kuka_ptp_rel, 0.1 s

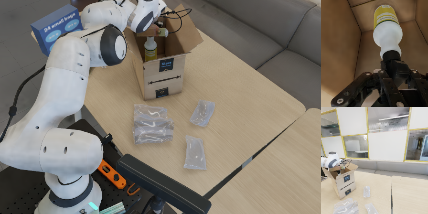R joints 39 66 -14 -58 34 148 -35, 757 467 229, 34 34 -88, -71 70 0, 31. Camera -40 -424 1098, 44 44 -78, 72 -70 1

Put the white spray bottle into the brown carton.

PTP_REL {A1 -0.12, A2 0.19, A3 0.05, A4 0.38, A5 -0.28, A6 -0.24, A7 0.14}
GRIP(71.0)
